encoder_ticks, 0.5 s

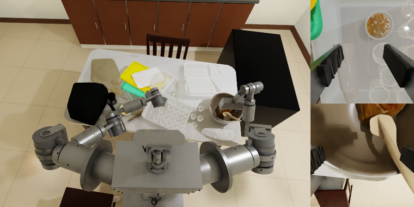R joints 131 -47 -86 -101 37 144 16, 416 -527 171, 0 0 -100, 0 -100 0, 96. L joints 32 107 -30 -44 -28 88 -43, 517 -17 94, 22 -11 -97, -42 -91 1, 53. Camera -197 24 1382, 48 -1 -87, 1 -100 2
3533,1510,1066,898,2468,3683,2230,96,2409,3271,1701,1549,1724,3052,1555,53

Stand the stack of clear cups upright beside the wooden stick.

3533,1510,1066,898,2468,3683,2230,96,2390,3234,1697,1525,1626,3154,1549,52
